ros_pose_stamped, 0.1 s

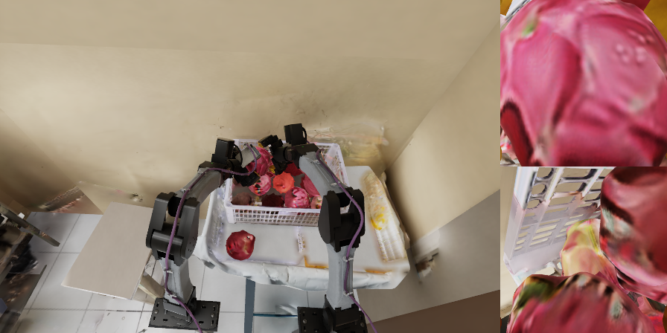R 539 -9 166, 48 56 -67, -48 -47 -74, 92. L 489 60 159, 59 -54 -60, -76 -61 -20, 93. Camera -93 40 885, 62 2 -78, 5 -100 2
right_pose: {position: {x: 0.5392, y: -0.0085, z: 0.1661}, orientation: {x: -0.848, y: 0.343, z: -0.132, w: 0.382}}
right_gripper: {position: 0.0922}
left_pose: {position: {x: 0.4890, y: 0.0595, z: 0.1586}, orientation: {x: 0.787, y: -0.426, z: 0.432, w: 0.109}}
left_gripper: {position: 0.0930}

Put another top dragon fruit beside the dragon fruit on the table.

right_pose: {position: {x: 0.5266, y: 0.0009, z: 0.1651}, orientation: {x: -0.854, y: 0.341, z: -0.117, w: 0.375}}
right_gripper: {position: 0.0877}
left_pose: {position: {x: 0.4957, y: 0.0489, z: 0.1563}, orientation: {x: 0.781, y: -0.433, z: 0.434, w: 0.118}}
left_gripper: {position: 0.0876}
